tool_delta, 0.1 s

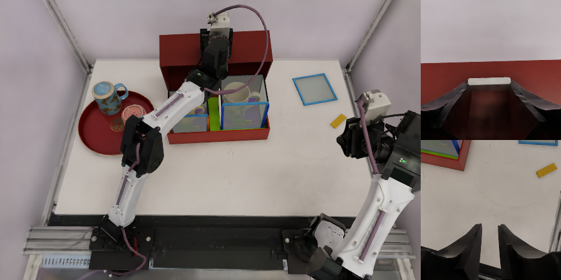R 346 674 382, -21 57 80, 97 -1 26, 22. L 7 677 758, -4 6 100, 100 0 4, 44. Camera 981, -1 87 49, 100 1 0

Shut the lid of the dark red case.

R500500500500500500501 L504493444505493499456
